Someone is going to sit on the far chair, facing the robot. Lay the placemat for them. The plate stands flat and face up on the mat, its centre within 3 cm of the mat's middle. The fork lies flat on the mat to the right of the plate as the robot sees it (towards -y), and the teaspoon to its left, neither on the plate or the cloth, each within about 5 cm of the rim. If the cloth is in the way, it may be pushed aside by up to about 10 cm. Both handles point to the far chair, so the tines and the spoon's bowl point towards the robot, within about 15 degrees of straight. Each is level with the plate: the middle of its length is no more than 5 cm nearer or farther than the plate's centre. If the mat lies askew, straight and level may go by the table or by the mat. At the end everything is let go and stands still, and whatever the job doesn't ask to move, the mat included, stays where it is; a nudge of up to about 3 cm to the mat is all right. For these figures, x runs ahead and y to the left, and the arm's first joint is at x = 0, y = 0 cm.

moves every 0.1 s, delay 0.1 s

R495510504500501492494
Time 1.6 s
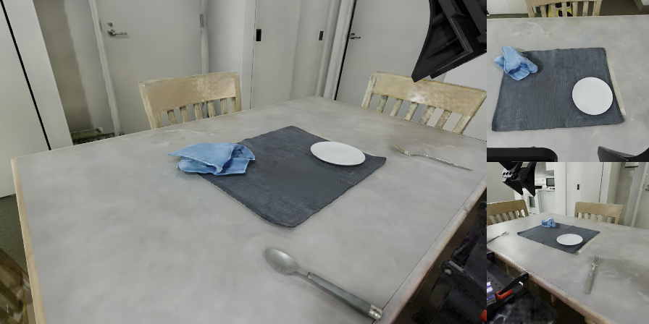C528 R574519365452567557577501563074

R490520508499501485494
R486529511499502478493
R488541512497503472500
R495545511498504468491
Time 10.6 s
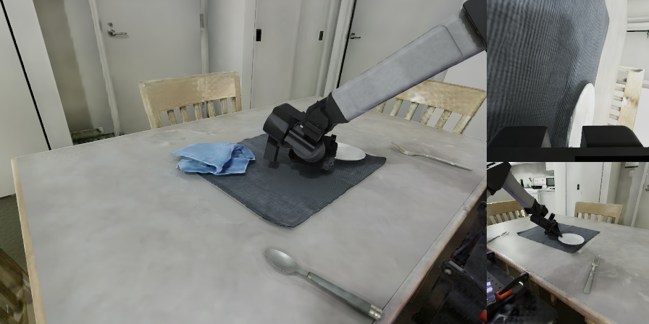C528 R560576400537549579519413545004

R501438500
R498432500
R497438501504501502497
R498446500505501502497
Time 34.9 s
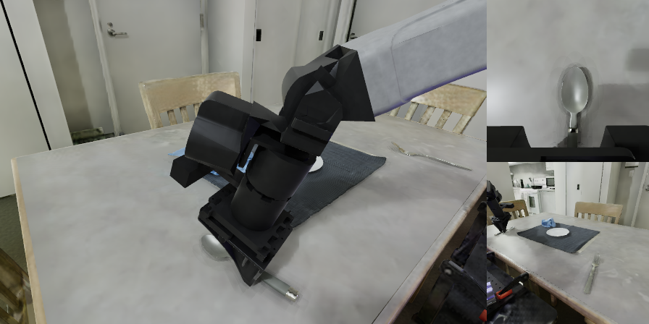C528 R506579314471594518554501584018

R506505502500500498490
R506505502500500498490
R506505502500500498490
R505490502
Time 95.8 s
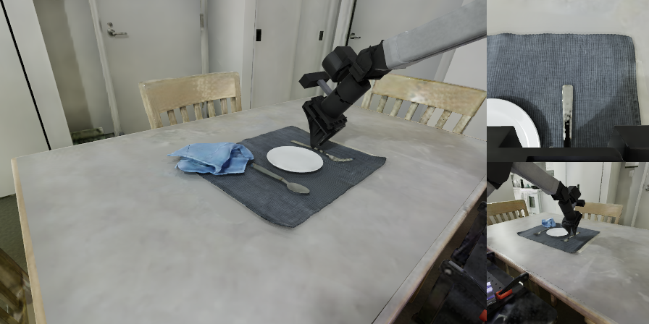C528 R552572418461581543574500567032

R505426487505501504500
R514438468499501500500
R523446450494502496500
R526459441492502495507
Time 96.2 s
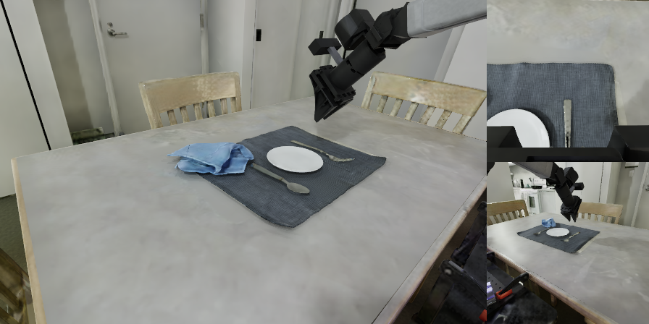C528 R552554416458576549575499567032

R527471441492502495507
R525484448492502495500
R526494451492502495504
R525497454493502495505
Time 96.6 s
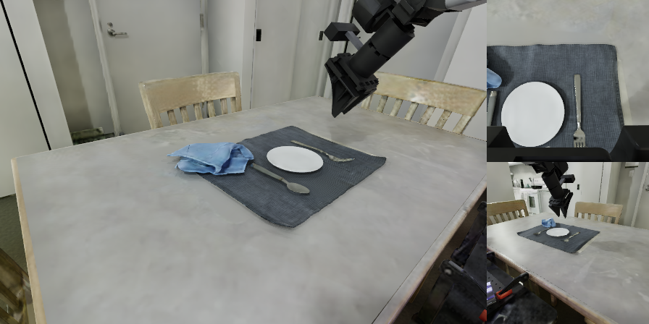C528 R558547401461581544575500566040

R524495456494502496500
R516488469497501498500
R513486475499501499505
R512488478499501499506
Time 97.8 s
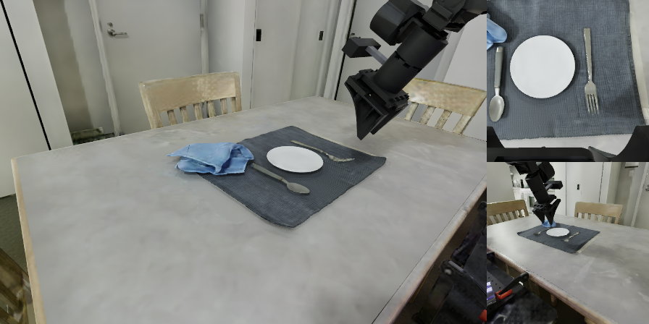C528 R566552381469588537577500564050

R507487490
R505487492
R505488493
R505488493
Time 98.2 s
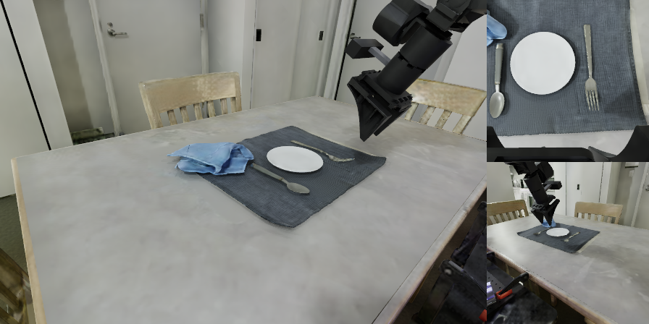C528 R567552380469588536577500564050

R505487493
R505487493
R504489494
R503494495
R502500496
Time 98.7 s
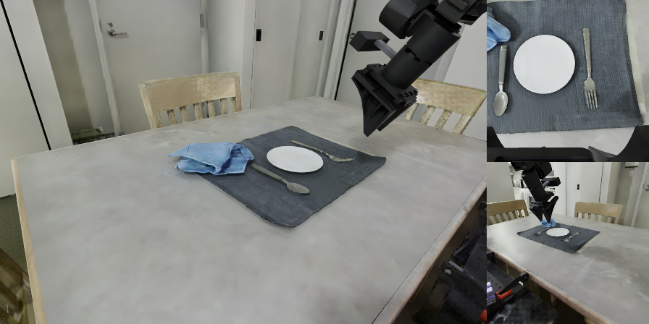C528 R568548379468587538577500564050

R502503497
R501503499
R500502500
hold
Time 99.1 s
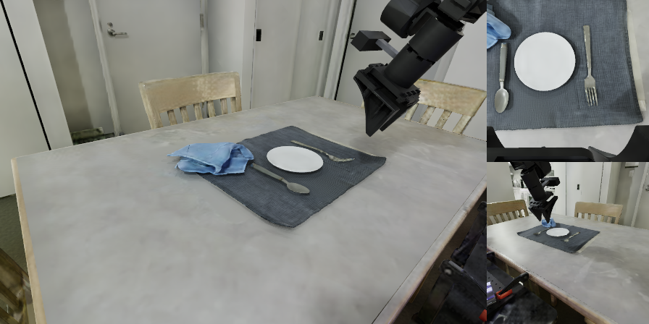C528 R569548378468587537577500564050

hold
hold
hold
hold
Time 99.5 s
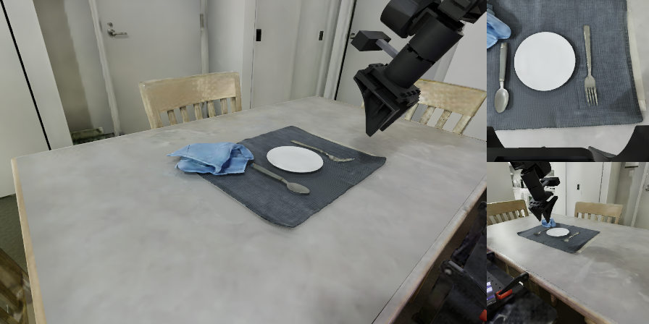C528 R569548378469587537577500564050

hold
hold
hold
hold
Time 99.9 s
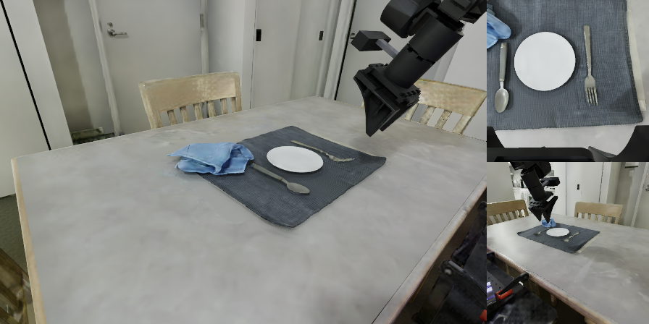C528 R569548378469587537577500564050

hold
hold
hold
hold
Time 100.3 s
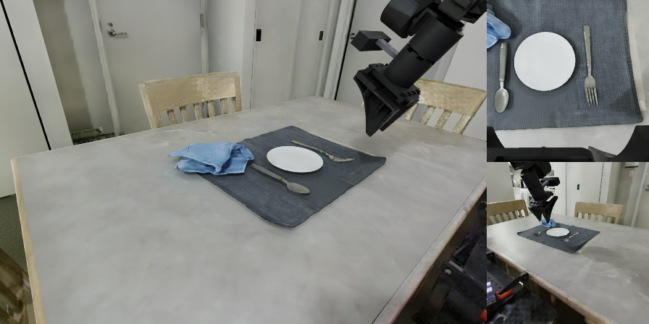C528 R569548378469587537577500564050

done
